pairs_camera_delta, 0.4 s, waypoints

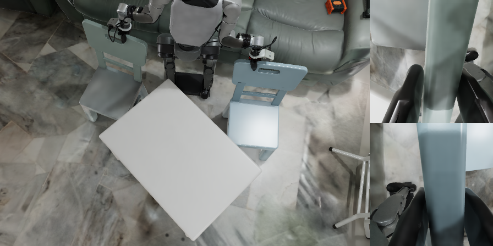R 360 -296 1682, 13 51 85, -20 86 -48, 29. L -315 -444 1702, -18 42 89, 33 -83 46, 26. Camera 2115, 3 -33 -94

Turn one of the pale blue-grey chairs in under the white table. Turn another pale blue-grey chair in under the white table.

R: position x=+3 y=+7 z=-5 rotation rx=-1.8 ry=+5.0 rz=+11.9 grip=-29 | L: position x=-5 y=-4 z=-3 rotation rx=-0.1 ry=-7.7 rz=-18.3 grip=-26
